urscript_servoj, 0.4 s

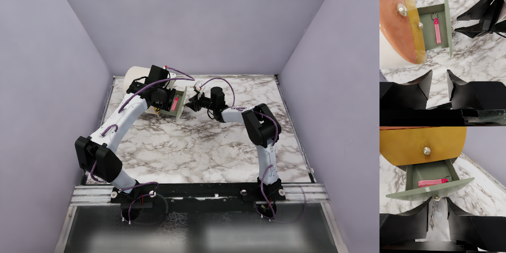R joints 27 126 75 39 -33 -8, 477 38 96, 48 86 -18, 87 -48 2, 35. L joints -25 93 90 -51 -2 -2, 364 149 216, 57 -19 -80, -35 -94 -2, 38. Camera -113 44 852, 49 -1 -87, -1 -100 0
servoj([0.4717, 2.1990, 1.3096, 0.6847, -0.5834, -0.1483]) # right
rq_move(156) # right
servoj([-0.4415, 1.6192, 1.5749, -0.8867, -0.0430, -0.0422]) # left
rq_move(145) # left

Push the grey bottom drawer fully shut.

servoj([0.5120, 2.2621, 1.3796, 0.6272, -0.5361, -0.1251]) # right
servoj([-0.3536, 1.3758, 1.3592, -0.9758, 0.0171, 0.0153]) # left
rq_move(146) # left
